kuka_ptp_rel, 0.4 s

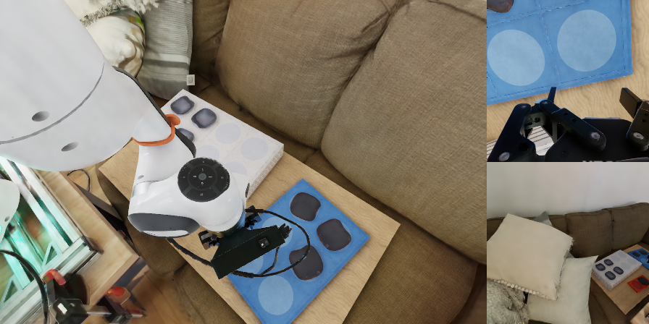R joints -49 57 2 -123 -4 180 -115, 327 -340 239, 0 2 -100, -94 33 0, 87. Camera 278 -518 880, 30 42 -86, 70 -71 -11

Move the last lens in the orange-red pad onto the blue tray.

PTP_REL {A1 3.21, A2 -0.20, A3 -0.28, A4 -5.93, A5 0.61, A6 5.91, A7 1.02}
GRIP(87.8)
